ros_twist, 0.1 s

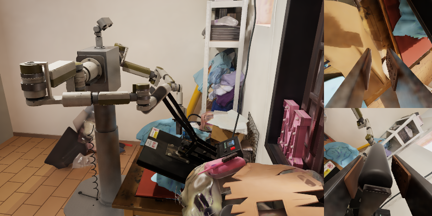R 415 -320 549, 16 98 -11, 66 -2 75, 42. L 489 5 187, 2 -45 -89, -43 -81 40, 22. Camera 532 -1494 905, -10 93 -34, 99 10 0

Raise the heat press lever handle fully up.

right_twist: {linear: {x: 0.048, y: -0.001, z: 0.039}, angular: {x: -0.01, y: 0.14, z: 0.04}}
right_gripper: {position: 0.040}
left_twist: {linear: {x: 0.000, y: 0.000, z: 0.000}, angular: {x: 0.00, y: 0.00, z: 0.00}}
left_gripper: {position: 0.022}
